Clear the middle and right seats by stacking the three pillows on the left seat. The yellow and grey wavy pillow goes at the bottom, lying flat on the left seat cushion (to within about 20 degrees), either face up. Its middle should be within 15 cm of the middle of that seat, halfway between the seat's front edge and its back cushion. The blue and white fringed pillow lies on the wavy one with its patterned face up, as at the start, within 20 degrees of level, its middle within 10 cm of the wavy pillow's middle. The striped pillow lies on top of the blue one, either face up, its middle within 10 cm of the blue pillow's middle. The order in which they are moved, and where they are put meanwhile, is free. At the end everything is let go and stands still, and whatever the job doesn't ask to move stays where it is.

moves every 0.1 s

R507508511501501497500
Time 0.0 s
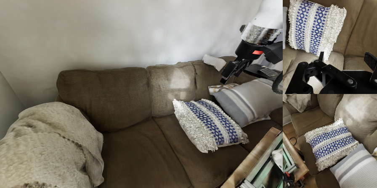C535 R596560365508598520414517452089e675466272

R514516522502503493500
R521523532503504490500
R516521528502504492500
R515522529502504491500
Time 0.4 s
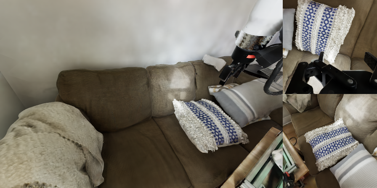C535 R602565371516597521414524454089e669464275

R515522532503504491500
R517523536504505489500
R511517529503504492500
R510518530503504492500
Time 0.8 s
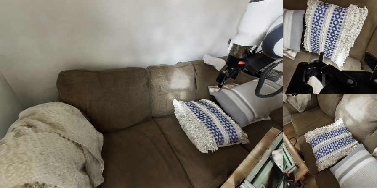C535 R608572379526594522415533458089e661461282

R511519533504504491500
R515522538504505490500
R510518530503504492500
R510520531502504492500
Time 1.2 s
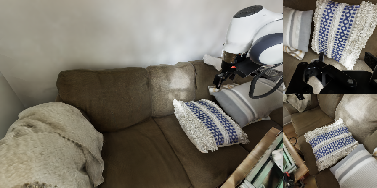C535 R614577388536590523418543462089e655459291

R511521533503504492500
R513523538504505491500
R508519530503504493500
R508521531502504493500
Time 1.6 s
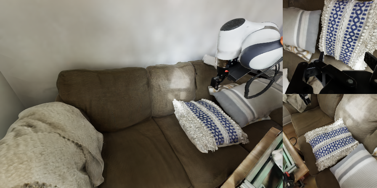C535 R619583396545586524421551466089e650458304

R511522533502504492500
R515524537503505490500
R512519529502505492500
R512520530502505491500
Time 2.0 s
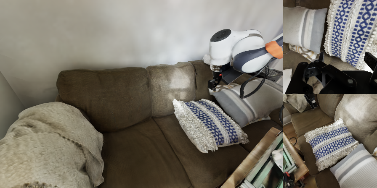C535 R624589403551582525424557469089e648459316

R514520532503505490500
R517522537504506489500
R512519529503505492500
R514521531502505491500
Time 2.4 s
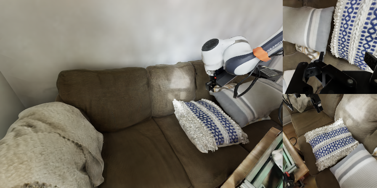C535 R629595412560576525429565473089e646463332

R517522534503505490500
R520523539504506489500
R514519531503505491500
R514521531503505491500
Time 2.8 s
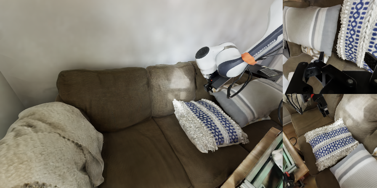C535 R635602421568570523434572477089e646469345

R514522533503505490500
R517523536504505488500
R512518529504504490500
R513521530504504490500
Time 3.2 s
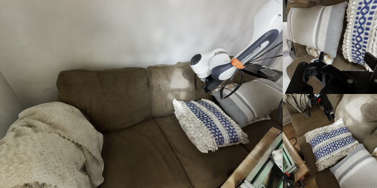C535 R640607428574564522439577481089e644475355

R515521532505504490500
R518523536505504488500
R514518529505503491500
R514521530505503490500
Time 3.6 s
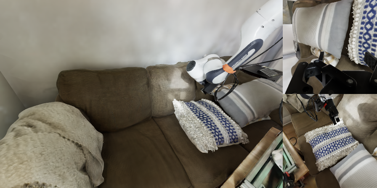C535 R646614436580556521446583485089e642485365

R516521532506503490500
R519523536506503488500
R514518528505503491500
R514520529505503490500
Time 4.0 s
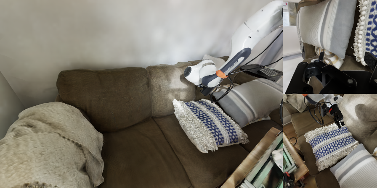C535 R651621444585549520452587489089e640495371

R516521531506503490500
R518522536507503489500
R514518529505502491500
R515520530505503490500
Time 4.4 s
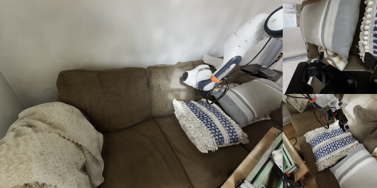C535 R656626451588543519458590493089e638504376

R516521531506503489500
R517521534506503488500
R514518529505502490500
R512517526505502491500
